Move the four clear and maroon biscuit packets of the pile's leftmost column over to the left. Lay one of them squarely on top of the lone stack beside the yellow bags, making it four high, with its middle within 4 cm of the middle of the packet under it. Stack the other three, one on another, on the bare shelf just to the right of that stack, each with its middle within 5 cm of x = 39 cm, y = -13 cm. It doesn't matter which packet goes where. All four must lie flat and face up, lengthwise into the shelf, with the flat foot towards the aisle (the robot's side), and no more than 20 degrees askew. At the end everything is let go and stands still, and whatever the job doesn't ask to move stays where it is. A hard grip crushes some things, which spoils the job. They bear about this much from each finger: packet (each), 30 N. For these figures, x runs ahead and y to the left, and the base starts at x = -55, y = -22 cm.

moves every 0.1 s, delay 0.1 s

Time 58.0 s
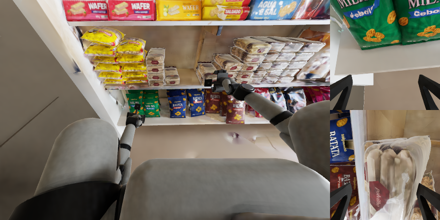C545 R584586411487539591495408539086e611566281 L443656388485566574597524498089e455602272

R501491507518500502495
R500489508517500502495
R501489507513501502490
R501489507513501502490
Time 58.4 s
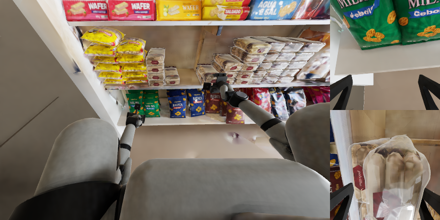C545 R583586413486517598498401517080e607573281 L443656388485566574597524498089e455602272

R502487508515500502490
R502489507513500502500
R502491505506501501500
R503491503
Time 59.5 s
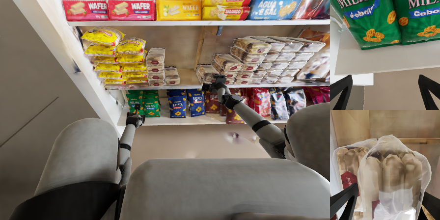C545 R583585415486501599500400501069e603577283 L443656388485566574597524498089e455602272

R500496501
R500496500
R500496500
R500497500
hold
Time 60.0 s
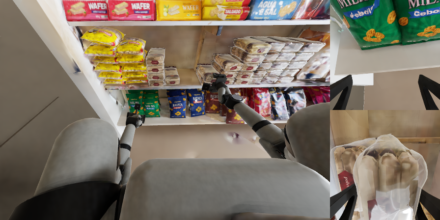C545 R584584416486501599500400501069e603577283 L443656388485566574597524498089e455602272

hold
R499497497500500500495
R498495495500500500495
R499497495500499500490
R501502497500500501490
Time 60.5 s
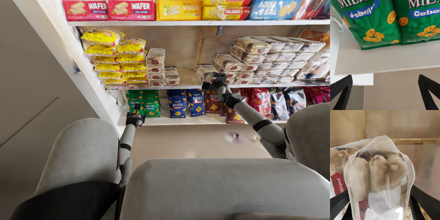C545 R583581415486499599500400499062e604577283 L443656388485566574597524498089e455602272

R502503498499500501490
R500501499500500501490
R500500499500500501490e497505498
R500500499500500501490e497506498
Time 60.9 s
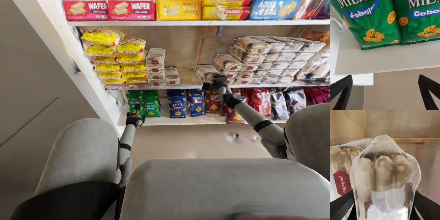C545 R584582415487500599500400500052e604577282 L443656388485566574597524498089e455602272

R497492500500500500490
R494485500500499500495
R483479501500499500495
R475475503501500500495
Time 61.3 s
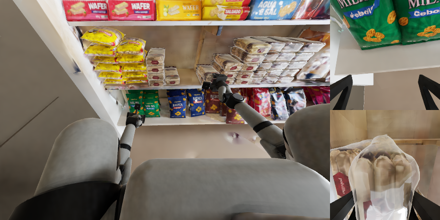C545 R582580414486501599500400501050e603578282 L443656388485566574597524498089e455602272

R465480504502500500505
R460486505
R464493504
R465493504
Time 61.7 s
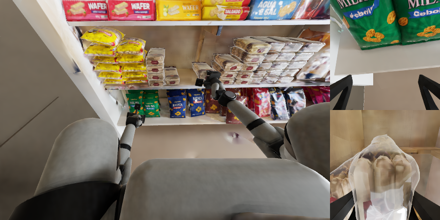C545 R569577415486502599500400502050e600579284 L443656388485566574597524498089e455602272

R464490505
R466489505
R466491505
R466493505
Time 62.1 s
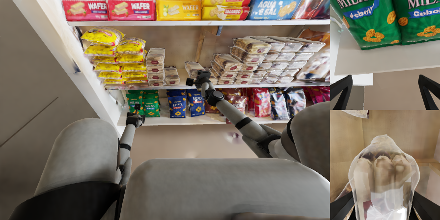C545 R556576416486501599500400501050e594581288 L443656388485566574597524498089e455602272

R466493505
R464491505
R465491506
R467491505
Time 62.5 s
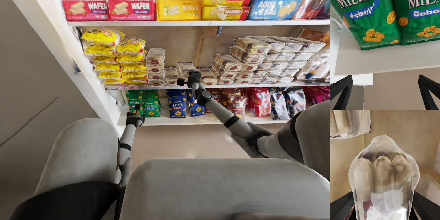C545 R542577418487501599500400501050e586582293 L443656388485566574597524498089e455602272

R464492504
R467492505
R469491504
R478490503
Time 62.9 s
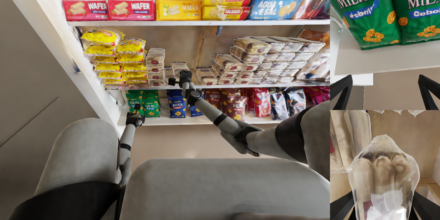C545 R529578419486502599500400502050e578582297 L443656388485566574597524498089e455602272

R484494503
R487499503
R488501502
R489497501
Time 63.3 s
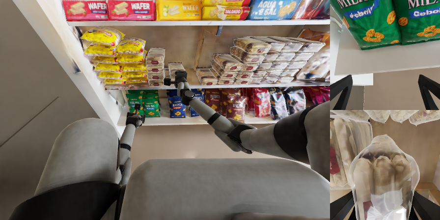C545 R523579420486503599500400503050e573582299 L443656388485566574597524498089e455602272

R491494501
R492495501
R492495501
R493495501
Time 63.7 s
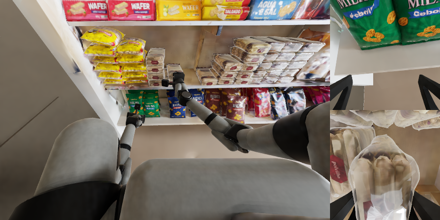C545 R520581420486503599500400503050e570582300 L443656388485566574597524498089e455602272

R493495501
R495493500
R497493500
R498493500
